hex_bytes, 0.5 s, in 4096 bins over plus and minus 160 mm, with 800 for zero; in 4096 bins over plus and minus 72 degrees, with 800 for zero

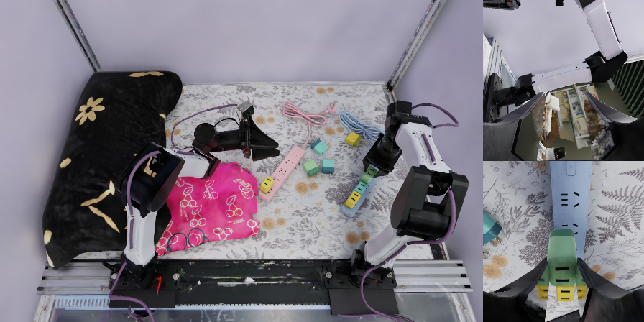R 393 858 473, 12 98 17, 78 1 -63, 27. L 81 719 471, 98 -18 0, -18 -98 -7, 43. Camera 964, -1 86 51, 100 1 0

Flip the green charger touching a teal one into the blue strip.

7FF8088008018027FFDCB8008008008008008007E4
